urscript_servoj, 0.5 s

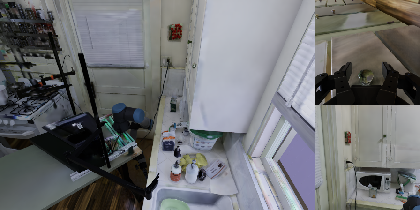R joints 37 -231 -69 -220 -56 87, 41 -310 -470, -29 -91 -29, 23 23 -95, 55. Camera -435 -1085 1055, 50 64 -58, 79 -62 0
servoj([0.6371, -4.0316, -1.1978, -3.8374, -0.9747, 1.5171])
rq_move(91)

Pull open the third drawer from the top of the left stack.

servoj([0.4927, -4.0193, -1.1726, -3.8493, -0.7640, 1.4451])
rq_move(90)
